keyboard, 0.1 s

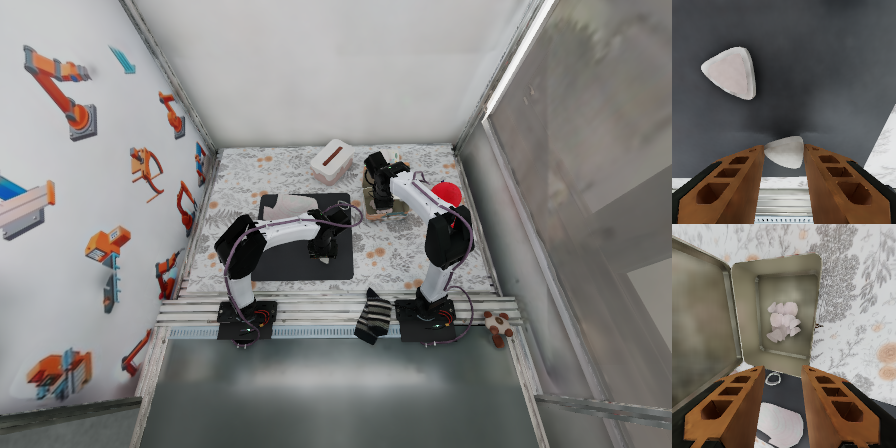R 157 820 551, 9 94 32, 10 31 -95, 34. L -60 919 368, -1 100 -1, 100 1 -2, 37. Camera 954, -1 88 48, 100 2 0

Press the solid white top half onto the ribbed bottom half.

R> x1 L> a9 r4 w18 q1 x6
